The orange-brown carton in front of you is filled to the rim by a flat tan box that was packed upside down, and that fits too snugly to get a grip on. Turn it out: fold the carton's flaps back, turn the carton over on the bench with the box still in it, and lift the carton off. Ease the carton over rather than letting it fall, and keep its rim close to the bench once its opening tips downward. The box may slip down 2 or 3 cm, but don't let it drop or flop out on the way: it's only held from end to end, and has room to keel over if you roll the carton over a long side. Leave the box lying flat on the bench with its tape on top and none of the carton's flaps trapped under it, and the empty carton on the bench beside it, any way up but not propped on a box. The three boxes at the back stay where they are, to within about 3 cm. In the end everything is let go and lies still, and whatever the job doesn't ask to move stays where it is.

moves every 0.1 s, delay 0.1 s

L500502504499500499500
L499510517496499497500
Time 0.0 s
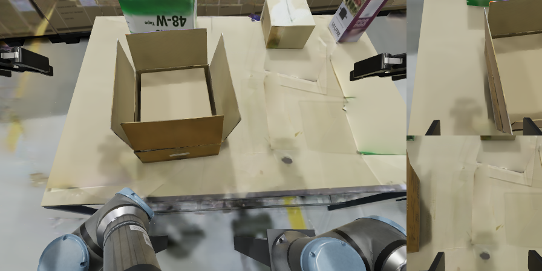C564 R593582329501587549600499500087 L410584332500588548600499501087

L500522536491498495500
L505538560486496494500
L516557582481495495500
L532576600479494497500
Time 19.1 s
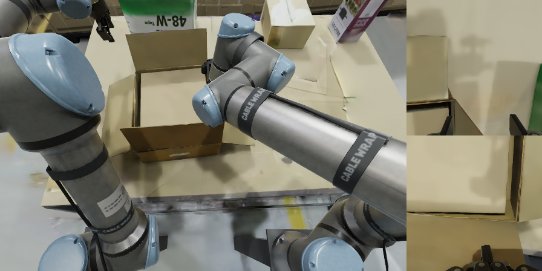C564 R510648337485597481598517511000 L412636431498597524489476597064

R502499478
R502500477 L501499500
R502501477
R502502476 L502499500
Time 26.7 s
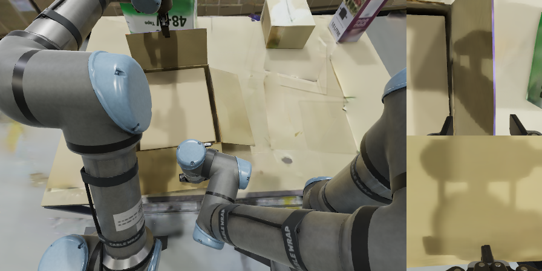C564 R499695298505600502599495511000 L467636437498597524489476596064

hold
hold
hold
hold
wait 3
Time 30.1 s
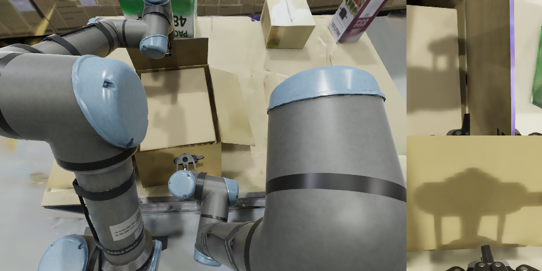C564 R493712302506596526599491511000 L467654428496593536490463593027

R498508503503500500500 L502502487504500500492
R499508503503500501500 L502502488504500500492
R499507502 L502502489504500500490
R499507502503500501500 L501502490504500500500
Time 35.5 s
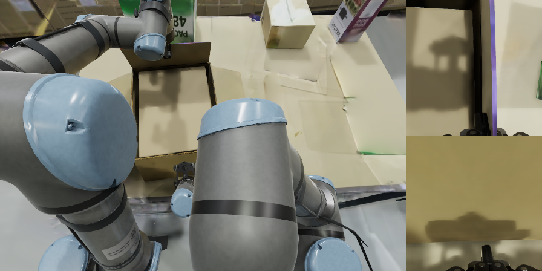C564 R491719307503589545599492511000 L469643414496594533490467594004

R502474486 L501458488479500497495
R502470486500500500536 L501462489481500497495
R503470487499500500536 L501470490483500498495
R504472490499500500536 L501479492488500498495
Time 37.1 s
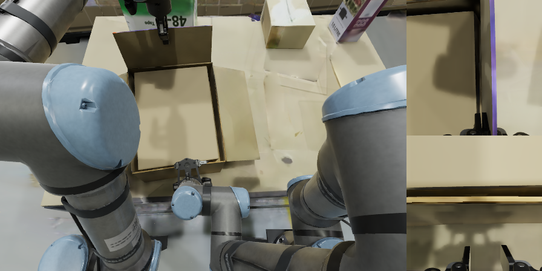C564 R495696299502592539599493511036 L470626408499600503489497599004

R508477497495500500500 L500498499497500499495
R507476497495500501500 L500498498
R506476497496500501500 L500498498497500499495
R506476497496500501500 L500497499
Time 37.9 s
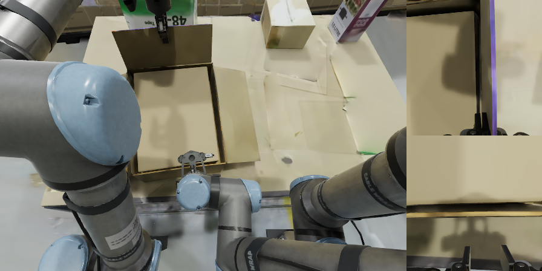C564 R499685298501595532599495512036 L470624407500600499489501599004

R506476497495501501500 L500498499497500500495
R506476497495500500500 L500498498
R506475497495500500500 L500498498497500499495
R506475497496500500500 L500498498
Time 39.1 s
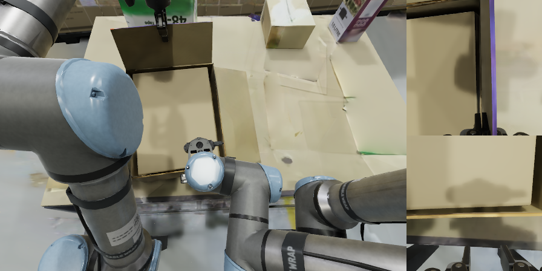C564 R504668295500598520599498512036 L470622405501600493489507599004

R507475497496500501500 L500497498497500499495
R507475497495500500500 L501497498
R507475497495500500500 L501497498497500499495
R507476497495500500500 L501497498
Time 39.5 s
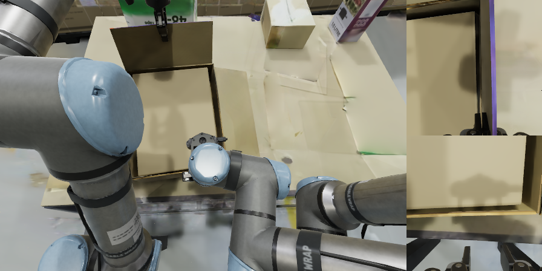C564 R505663294500599517599498511036 L470621405501600491489509599004

R507477497496500501500 L500497498
R510481500496501501500 L500494495497500500495
R514484502497501501500 L501491492496500500495
R517486504497501501500 L501488489495500499495
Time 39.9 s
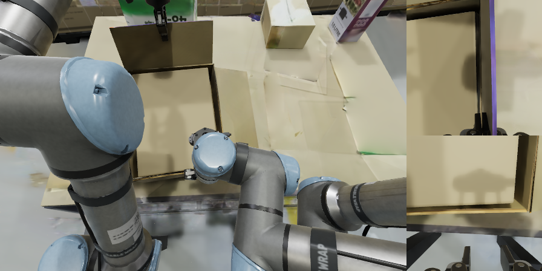C564 R508658294499599513599499511036 L470619403501599489489511599004

R519488505 L502486487495500499495
R520488506498501500500 L502484486495500499495
R521489507 L502484486495500499495
R518491506498501500500 L502486488496500499495
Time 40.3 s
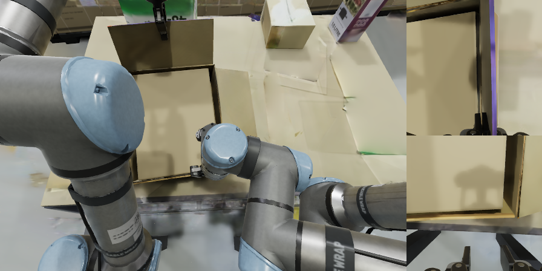C564 R512655295499599511599500510036 L470616400502599484489516598004

R518493506 L502485487496500500495
R518495507 L502485486497500500495
R519496508499502500500 L502483485497500500495
R520497508 L502482484497500500495
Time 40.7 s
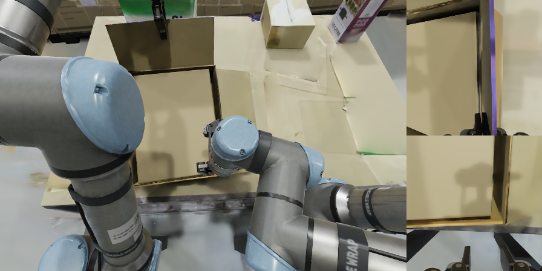C564 R517653296499600510600500510036 L471613397502598481489519598004

R521499508 L502481484497500499495
R522499508 L502481483497500499495
R522499508499501500500 L502481483497500499495
R522499508 L503481483497500499495
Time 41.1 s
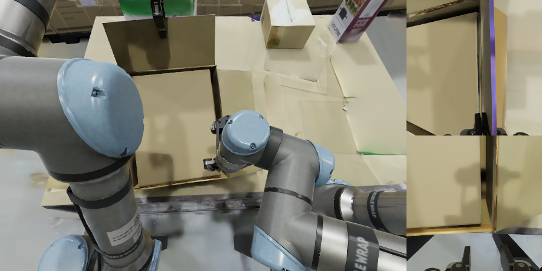C564 R521653298499600509600500509036 L471609393502598479489521597004

R522499509499502500500 L503482483
R522499509 L503482482
R522499509 L503482482498500500495
R523499509 L503482482
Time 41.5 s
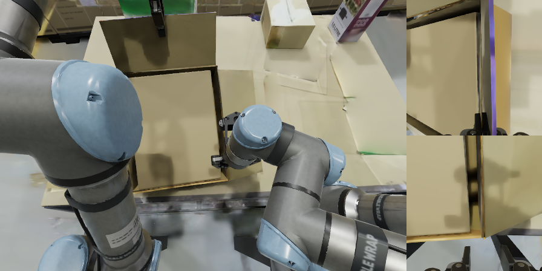C564 R526652300499600508600500507036 L472604389503597477490523597004

R523499509 L503483482
R523499509499501500500 L503483482
R523499508 L502483482499500500495
R521500508 L502484483
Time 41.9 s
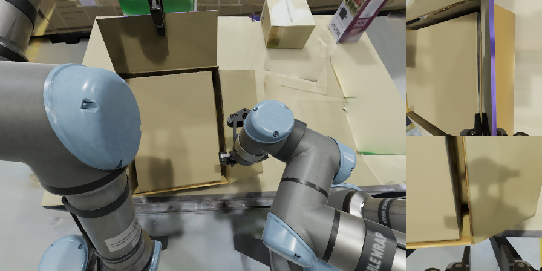C564 R532652303499600508600500507036 L472600384502597476489524596004

R522500508499502500500 L502485484
R522500508 L502485485
R523499509 L502484486
R523499509 L502484487
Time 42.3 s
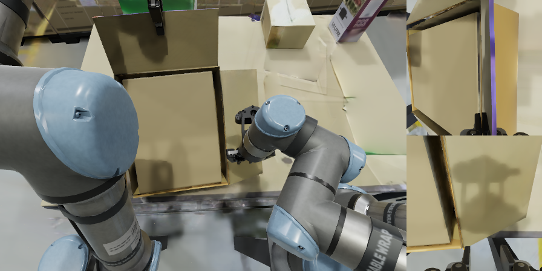C564 R537652304499600507600500506036 L472596381502597475490525596004

R523499509499502500500 L502484488
R523499509 L502483488
R524499509 L502483488501500500495
R523499509 L502484489
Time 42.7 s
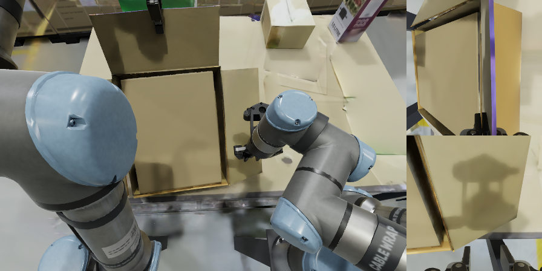C564 R543651307500600507600500504036 L473592377502597475490525596004

R523498509500502500500 L502484491502500500495
R522498509 L501484494503500500495
R522498509 L501485496503500500495
R523498509499502500500 L501485497504500500495
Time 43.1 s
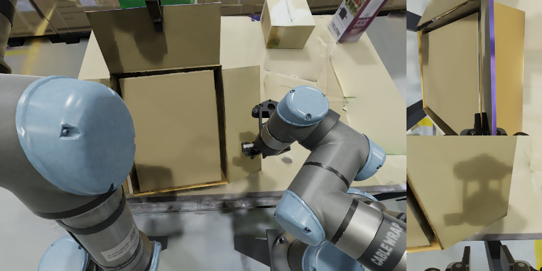C564 R548651308500600506600500503036 L473589375502597476490524596004

R523498509 L500485498504500500495
R523498510 L500485498504500500495
R523498510 L500484499504500500495
R522498510 L500484499504500501495
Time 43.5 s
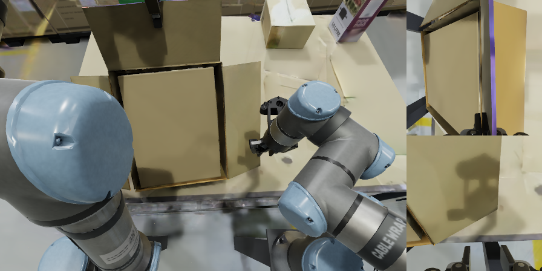C564 R554651310500600506600500502036 L473586375502598479490522597004

R522498510499501500500 L500485500504500501495
R522498510 L500487501504500501495
R523498510499502500500 L500488501505500501495
R523498509 L500488502505500500495
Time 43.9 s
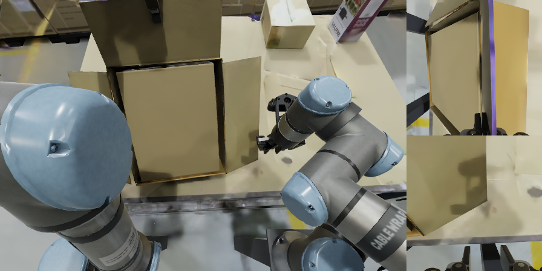C564 R559650312500600505600500501036 L473582374502598482489519598004

R523498509 L500488503505500500495
R523498509 L500489503505499500495
R523498510500502500500 L500490503504500500495
R523498510 L500489503504500501495
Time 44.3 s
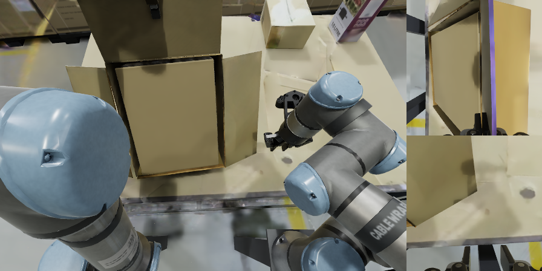C564 R565650314500600504600500500036 L473580375502599485489515598004

R523498510 L500490502505500501495
R523498510499502500500 L500490502505500501495
R523498510 L500491501505500501495
R522498510 L500492500505500500495
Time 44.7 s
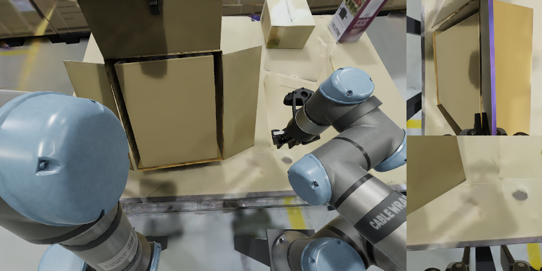C564 R570650317500600504600500498036 L473577375501599489489511599004

R523498510 L500493500505500500495
R523498510499501500500 L500493500505500500495
R523498510 L500493500505500501495
R522498510500502500500 L500493500505500501495
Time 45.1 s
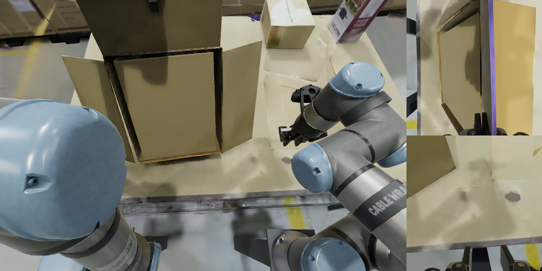C564 R576649319500600503600500498036 L473576375501600493489507599004

R522498510 L502493499505502501495
R522498510 L503493498505504500495
R523498510500502500500 L505493497504506500495
R523498510 L506494496504507500495
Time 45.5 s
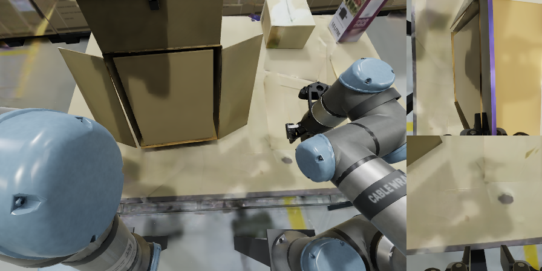C564 R581649321500600503600500496036 L473574375500600496490504599004

R523498510 L507494496503507500495
R518499509 L506495497503506500495
R518499509499501500500 L508496497502510500495
R519499509 L511497497501513500495
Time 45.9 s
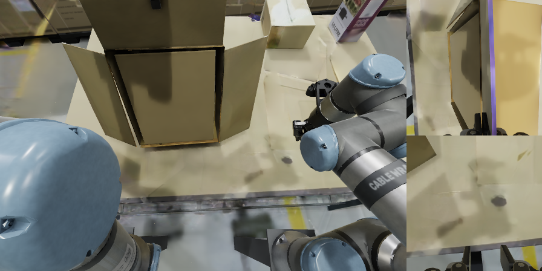C564 R586649323500600503600500495036 L475573374500600499496501600004

R520498509 L513498497501517500495
R517498508 L512499498501515500495
R518498508499501500500 L513499498501517500495
R519498508 L514499498501518500495
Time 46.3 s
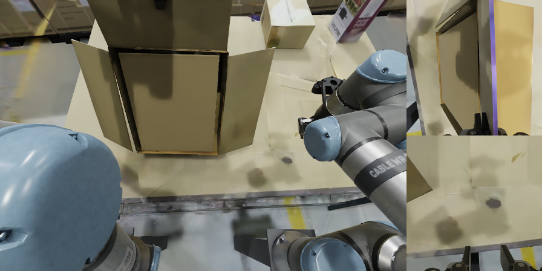C564 R591648325500600502600500495036 L478573373500600499509501600004

R520498509499502500500 L516499497501519500495
R517499507 L513499498500516500495
R518499508 L514499498500517500495
R519499508 L515500498500518500495
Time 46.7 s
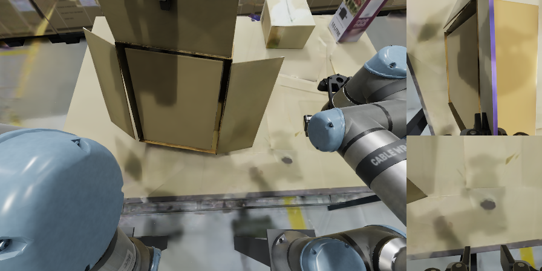C564 R596648326500600501600500493036 L481572372500600500524500597004

R520499509 L516500497500520500495
R516499507500501500500 L513500498500516500495
R517498508 L514500498500518500495
R518498508 L515500498500519500495
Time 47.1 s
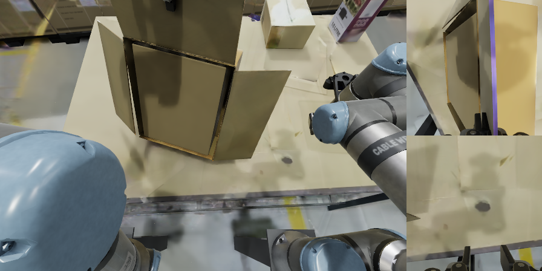C564 R600648328500600501600500493036 L484572371500600499536501593004

R519498509500502500500 L516500497500520500495
R521498510 L517500497500522500495
R522498510 L518500497501523500495
R522498510499502500500 L518500497501523500495
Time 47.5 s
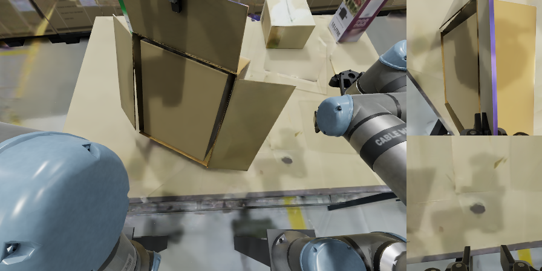C564 R604648330500600501600500492036 L488572370500600499551501586004

R520498509 L520500496501525500495
R518499508 L522500496501527500495
R514499506 L519500497500523500495
R510499504 L520500497500524500495
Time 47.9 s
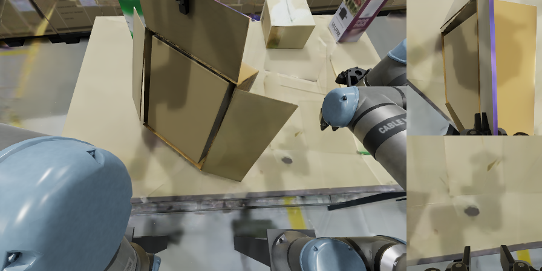C564 R609647332500600500600500490036 L492573369500600500568500574004

R506500503 L520500497500525500495
R503500502 L518500497500522500495
R502500501 L519500496500524500495
L520499496500525500495
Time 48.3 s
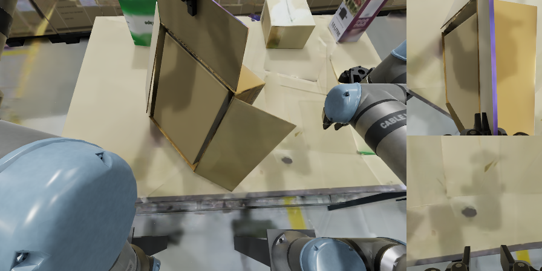C564 R611647332500600500600500490036 L497573368500600500581500559004

L518500497500522500495
L518500497500522500495
L517500497500521500495
L517500497500521500495
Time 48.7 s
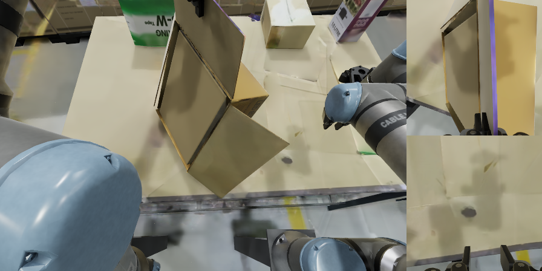C564 R611647332500600500600500490036 L502573366500600499591501541004

L514500497500517500495
L513500498500516500495
L512500498501515500495
L512500498501515500495
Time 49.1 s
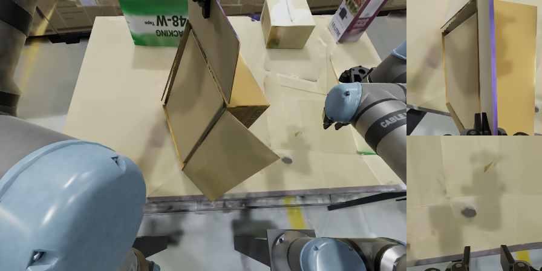C564 R611647332500600500600500490036 L505573365500600499596501527004

L512500498501515500495
L511499499501513500495
L510499499500512500495
L509499500500511500495
